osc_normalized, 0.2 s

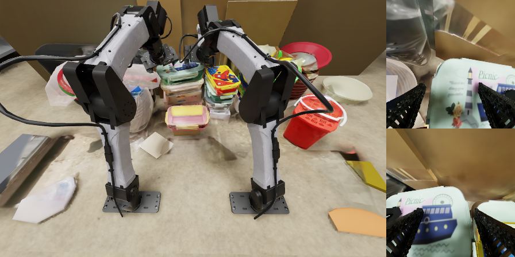R 545 -2 264, 68 32 -66, 22 -95 -23, 94. L 505 147 259, 58 4 -81, 38 -90 23, 94. Camera -86 1 553, 62 1 -78, 1 -100 -1

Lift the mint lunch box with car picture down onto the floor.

[-0.004, 0.008, 0.012, 0.004, -0.004, 0.000, -1.00, 0.001, 0.002, 0.006, 0.000, 0.000, 0.000, -1.00]
